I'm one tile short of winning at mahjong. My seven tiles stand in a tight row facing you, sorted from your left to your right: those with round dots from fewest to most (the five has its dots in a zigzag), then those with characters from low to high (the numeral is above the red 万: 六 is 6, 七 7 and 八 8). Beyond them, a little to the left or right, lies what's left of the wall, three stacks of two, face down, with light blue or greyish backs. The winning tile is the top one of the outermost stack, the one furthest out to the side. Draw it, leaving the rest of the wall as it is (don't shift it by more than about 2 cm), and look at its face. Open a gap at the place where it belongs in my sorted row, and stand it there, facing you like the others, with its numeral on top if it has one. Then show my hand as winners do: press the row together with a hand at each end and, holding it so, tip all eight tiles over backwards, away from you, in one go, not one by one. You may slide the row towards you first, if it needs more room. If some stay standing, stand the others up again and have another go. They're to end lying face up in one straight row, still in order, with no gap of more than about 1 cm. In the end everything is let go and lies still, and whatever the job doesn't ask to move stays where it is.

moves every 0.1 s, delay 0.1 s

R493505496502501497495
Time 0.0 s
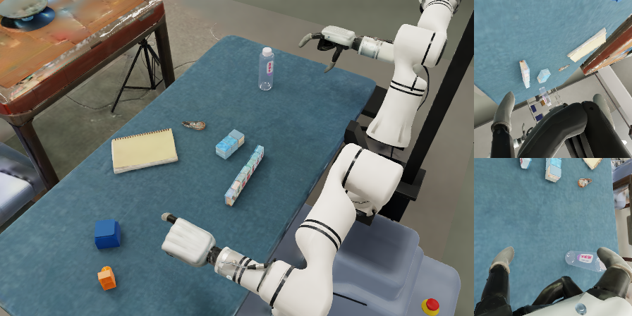C548 R565708552440579490429453552104e643642531 L470718390495554584414455523101e521653323

R486510492503501494495
R469519481505502489493
R458527476508503485495
R449529466506503484494
R448531466507503483495
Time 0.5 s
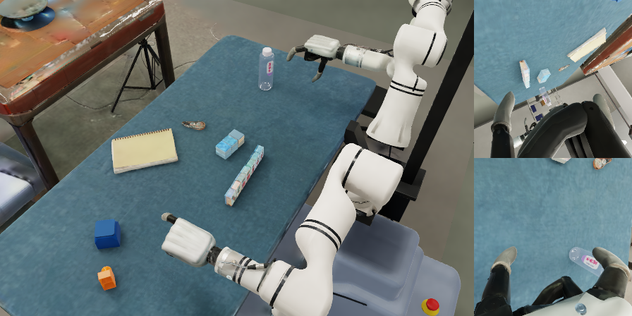C548 R553718547458591507422461549095e635647533 L470718390495554584414455523101e521653323

R445531462506503484493
R445531463507503484495
R445531463507503484493
R446531466509504483495
R447532467510505483493
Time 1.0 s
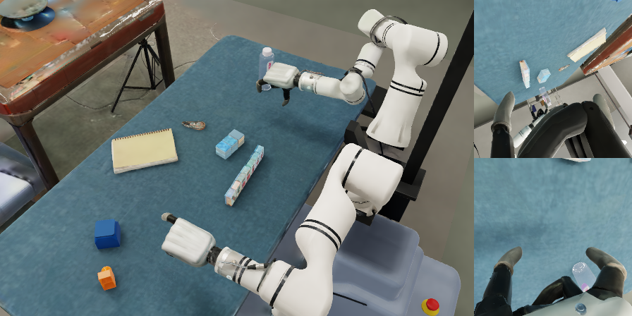C548 R528735532493596526415480549082e603671530 L470718390495554584414455523101e521653323

R447533467510504483495
R450532470510504482493
R452531472510504483500
R465523478507504488500
R477516484504502492500
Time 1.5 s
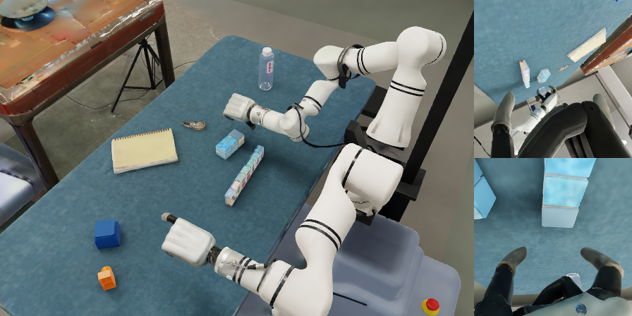C548 R504751518524587543415497553070e570682502 L470718390495554584414455523101e521653323

R490507494502501496500e486496475
R497502498e493495491
hold
R499499502
hold
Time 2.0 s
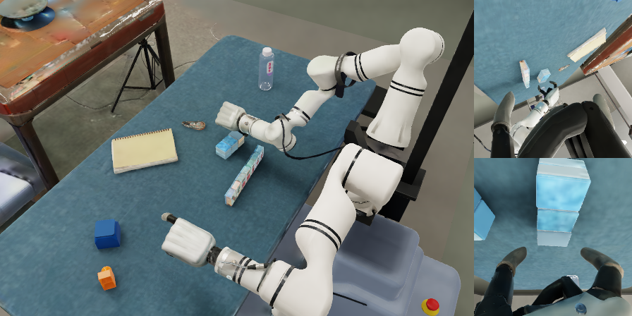C548 R500754515530584545416500554070e564682491 L470718390495554584414455523101e521653323

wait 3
R500502500
R500504500
R500510499
R500513498
R500511498e496499489
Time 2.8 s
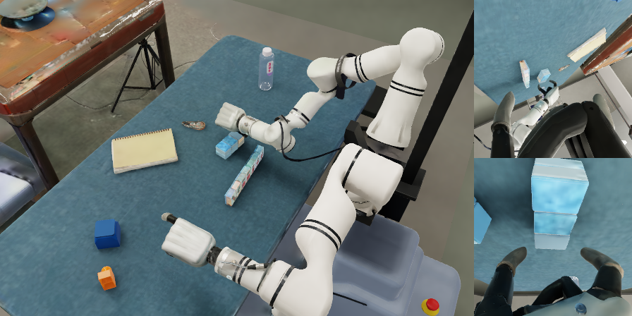C548 R500756516530584545416500555070e564683490 L470718390495554584414455523101e521653323

R500508499e495498489
R499506501
R500507501501501500500
R501509498
R501506498
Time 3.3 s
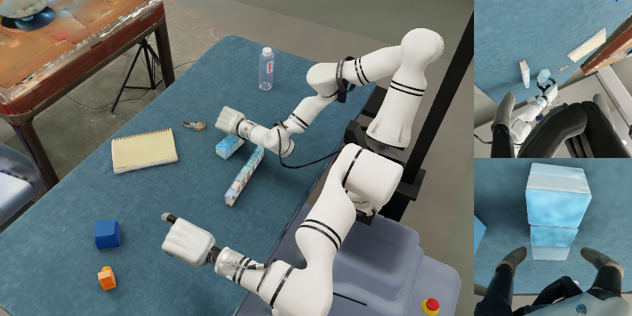C548 R500760516530584545417500555070e563683486 L470718390495554584414455523101e521653323

R500504499
R500506499
R499503499501499499460
R499500500501499499460
R500500499500500500486
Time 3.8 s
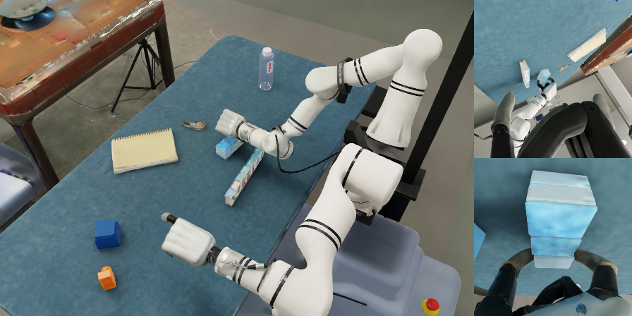C548 R500762516530584545417500555045e561681482 L470718390495554584414455523101e521653323

R500500499500500500486
R500500499500500500486
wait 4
R501495500
R500489500
R502478501498499503490
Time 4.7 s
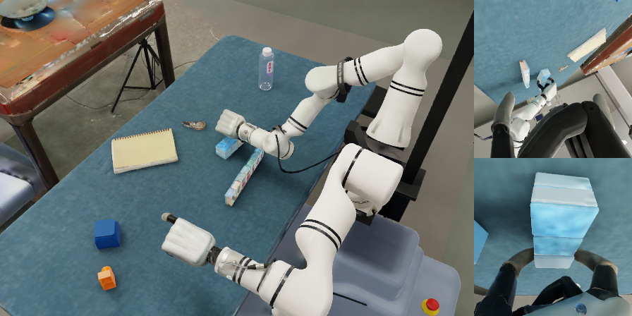C548 R500761515530584546416500555045e561679484 L470718390495554584414455523101e521653323

R505470500495498505490
R514468499487493512490
R521471496479490520490
R533473496473487523490
R537474495470485526490e559476575
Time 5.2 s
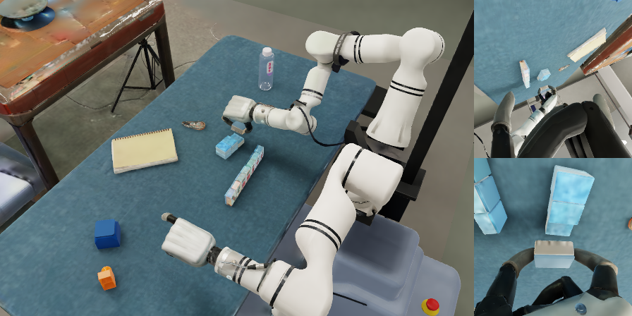C548 R504748512505597525412492547045e566668508 L470718390495554584414455523101e521653323

R540478497471486525490e569484559
R540481495471486523490
R540482496470487522490
R540483498471488522490
R539483499472488522490
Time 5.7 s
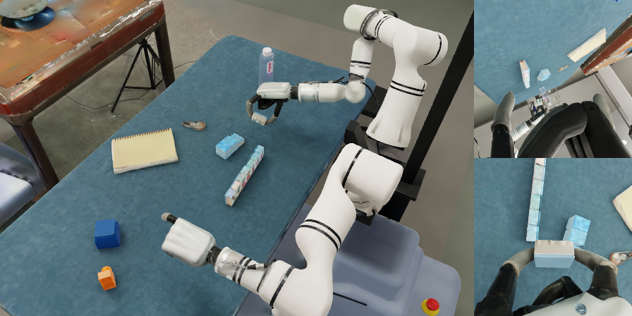C548 R520733506458582462411471535045e597663533 L470718390495554584414455523101e521653323

R538483499471488522490
R535483496471488522490
R532484494473489522490
R523489494481492516490
R515494496489495510490
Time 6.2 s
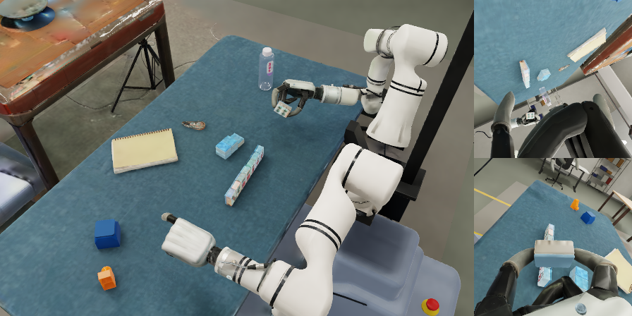C548 R537723504449528419418458538045e613678529 L470718390495554584414455523101e521653323

R507497498495498505490
R502500499
hold
hold
hold
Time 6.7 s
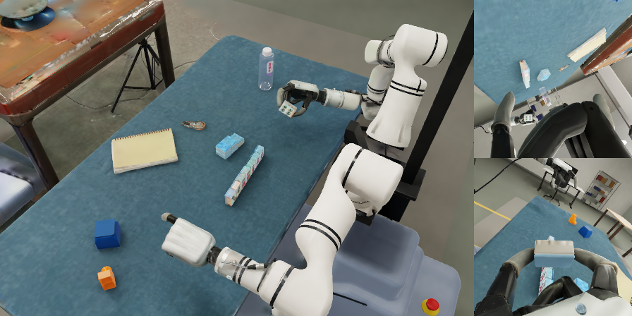C548 R540722503450519416419455538045e614684525 L470718390495554584414455523101e520653324

R501508504503499496490 L502505507498501498500
R502518508507498492490 L505510514496501497500
R503537516516497484490 L511520530493503494484
R503551521522495477490 L514528541491504491484
R503558525524495474490 L517531550490505488481
R503560526524495473490 L518533551489505488488
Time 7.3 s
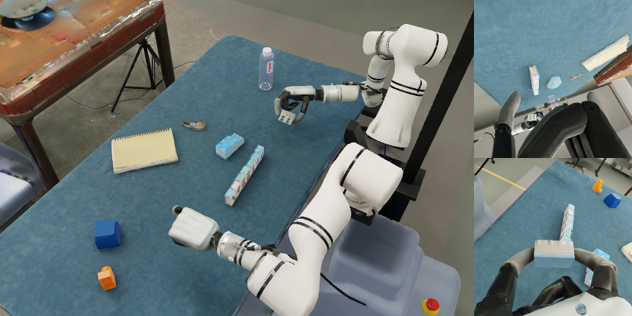C548 R541738510462551423408469524045e612678529 L474728403504565575411467532083e515656329

R503555520519496478490 L519533553489505488483
R503549515514497484490 L519533552489504488488
R502539507507498491490 L521531552490504488486
R501530502502499496490 L522530551491504489491
R501519500 L523524546494503493494
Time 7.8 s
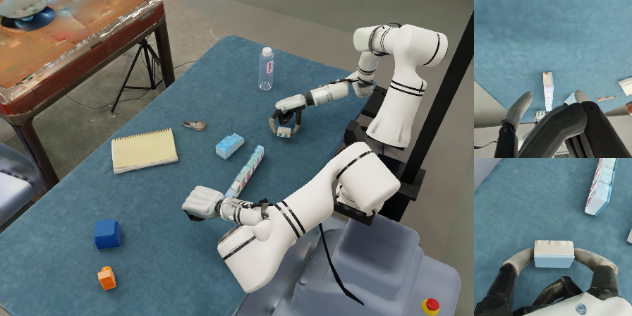C548 R541762518484577438401491514045e605675530 L483745428523578559410493544054e503667349

R502512500 L524518542497501496500
R501505500 L525514538
R501502500 L524511536
L519508526
L513505517
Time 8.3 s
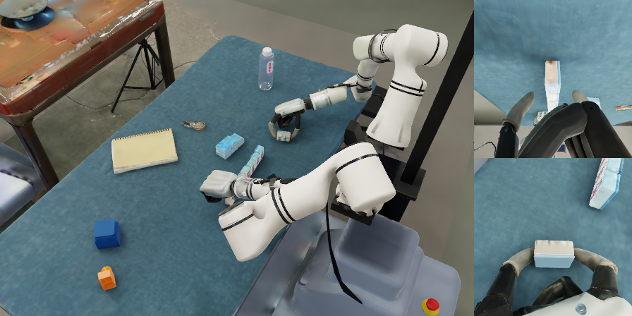C548 R541766518485577438401492513045e605680527 L494753447528579555411500546049e503679369

L505503507
L502501503
hold
hold
hold
R501501500500500500525
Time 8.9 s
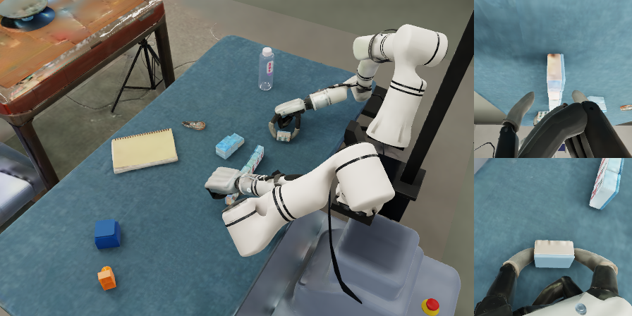C548 R541766518485577438401492513045e605680527 L496754450528579555411500545049e504681373

R501501500501500500525
R500501500501500500513
R499499500499501500505
hold
hold
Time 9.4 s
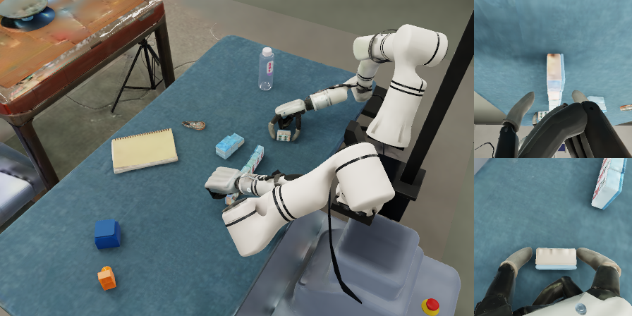C548 R542767517486577438401492513058e605679528 L496754450528579555411500545049e504681373

hold
R500493500
R500486500
R501481500500509500500
R504479500499517500500
R509486495495529499496
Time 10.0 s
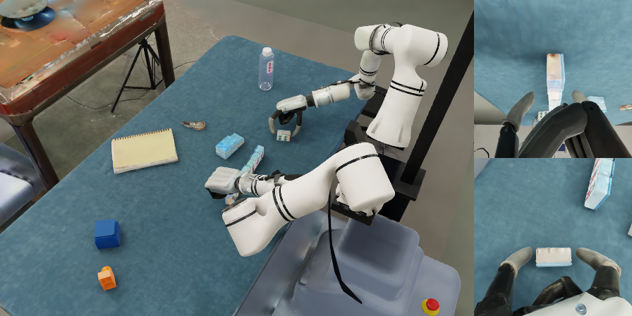C548 R542761518480579442403491521058e607674530 L496754450528579555411500545049e504681373

R512495496495538499500
R513499491493542499500
R511499491494543500500
R510499490494544501494
R510499492494544501494
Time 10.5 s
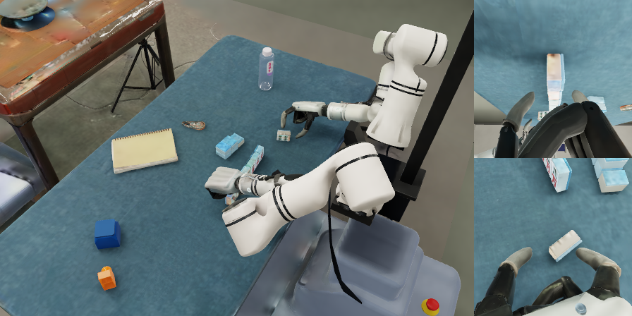C548 R548760518449579465438494578057e620682525 L496754450528579555411500545049e504681373

R510500493495542501495
R510500494496541500500
R507501495497530500500
R504501496498520501500e490518465
R503501499499510500500e496508482
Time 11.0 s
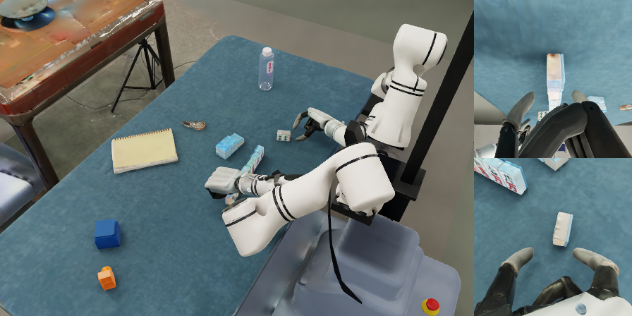C548 R553760516437577498497500600051e619703501 L496754450528579555411500545049e504681373

R501500498499503500500
hold
hold
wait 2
R497502501 L500502500
R495504502 L500504500
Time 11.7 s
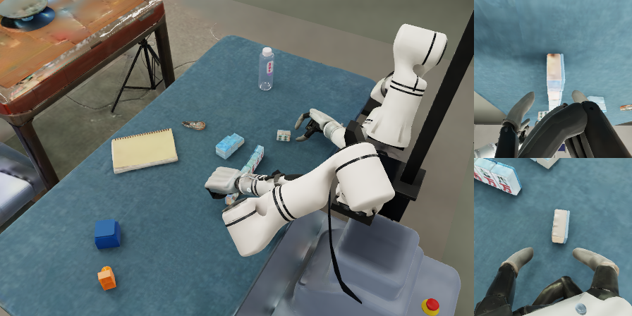C548 R554760516437578501502501600051e617705498 L496755450528579555411500545049e504681373

R490507502 L500507500
R487508502 L501508500
R487506502 L501508499
R489504502 L501507499
R491503502 L501506499
